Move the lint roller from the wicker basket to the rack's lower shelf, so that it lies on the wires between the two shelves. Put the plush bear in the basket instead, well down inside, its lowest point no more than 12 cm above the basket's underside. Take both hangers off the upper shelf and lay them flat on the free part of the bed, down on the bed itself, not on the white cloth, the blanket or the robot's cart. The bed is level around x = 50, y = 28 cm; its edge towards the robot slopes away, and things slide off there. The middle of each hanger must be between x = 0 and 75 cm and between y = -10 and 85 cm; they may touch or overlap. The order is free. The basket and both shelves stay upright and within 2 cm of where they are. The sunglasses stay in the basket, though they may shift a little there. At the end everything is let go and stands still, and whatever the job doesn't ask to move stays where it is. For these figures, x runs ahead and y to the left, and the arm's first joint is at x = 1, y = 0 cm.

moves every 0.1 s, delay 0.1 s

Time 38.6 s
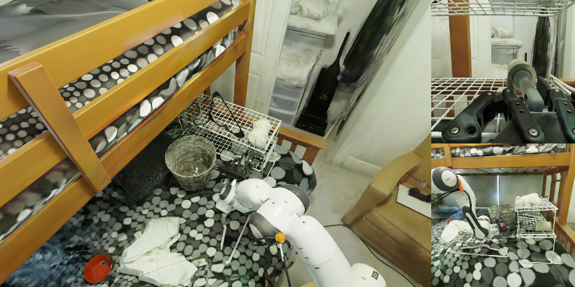C548 R545751451543476587590500456041e553674326

R512511500497501501500
R511511499497501501500
R508509499497500501500
R504506498
R500503497
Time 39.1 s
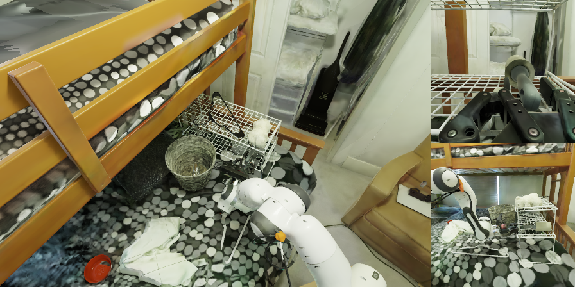C548 R548753452543478587590500455045e553674327

R499500497
R498498498
R499497499
R500496499
R501496499
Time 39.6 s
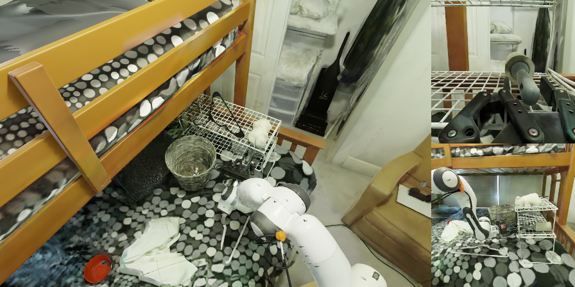C548 R548754452543479588590500456045e554674327

R501497499
R501498499
hold
hold
hold
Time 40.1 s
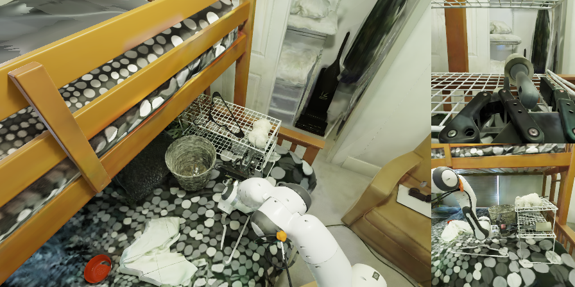C548 R548753451543479588590500456045e554673327

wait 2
R494502490
R488503479
R482504466
R479503456
R486500463
R491491462499503502500
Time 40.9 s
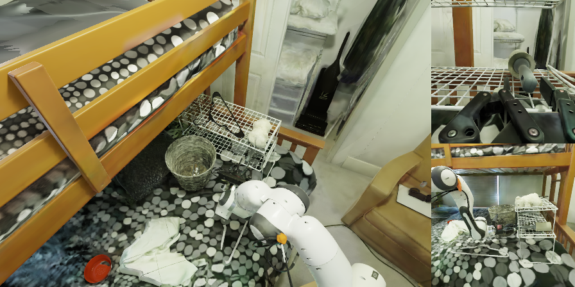C548 R542756444541480589591499458045e552671325

R495483462496503504500
R500481469496504504500
R502465465490503506500
R503453461484503508500
R504442457479502510500
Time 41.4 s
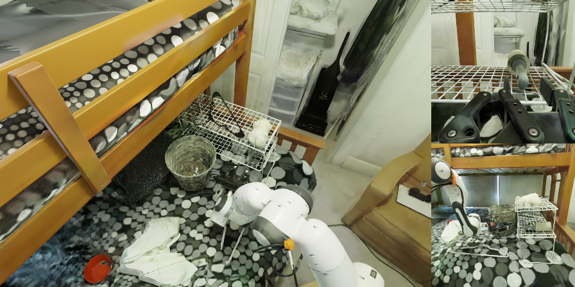C548 R538751433542487590591501458045e554661318

R505432453476502511500
R508430455475501511500
R511433458474501511500
R514440468474501510500
R515445476474500509500
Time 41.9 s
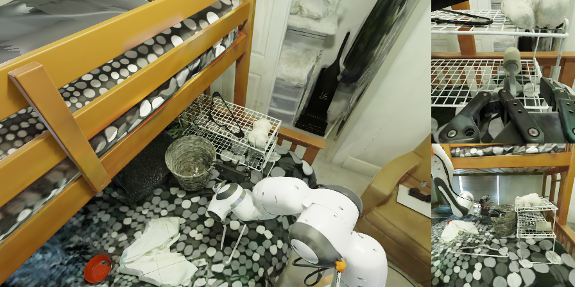C548 R536728420541519589590503457045e571635301

R515451489474500509507
R515456498474500508507
R515460511474500508513
R514463521474500508507
R513466534475499508512
